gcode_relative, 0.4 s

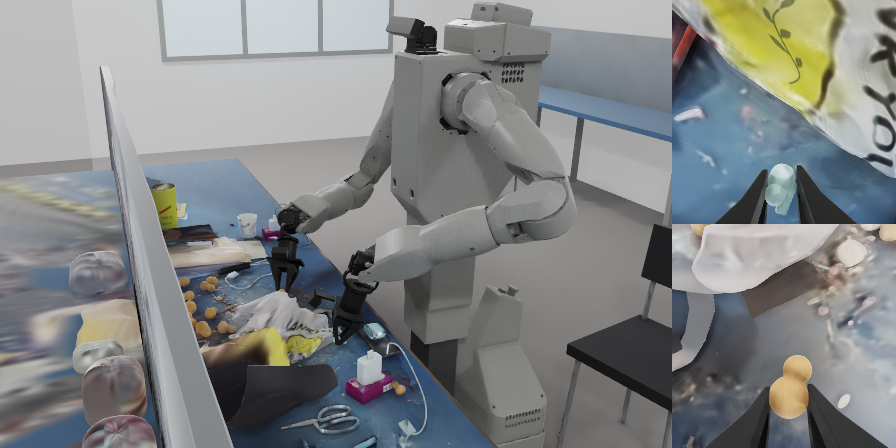R 527 38 53, 30 55 -78, 87 -48 0, 22. L 469 333 46, 29 -11 -95, -35 -94 0, 18. Camera 991 1684 879, -33 -88 -34, -93 36 0

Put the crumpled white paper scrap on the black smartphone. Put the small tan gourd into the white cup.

T1 G91 G1 X-3.4 Y-46.6 Z7.0 A-2.6 B1.0 C1.3 S19.5
T2 G91 G1 X-39.4 Y6.9 Z7.2 A0.2 B-0.2 C-12.0 S14.7
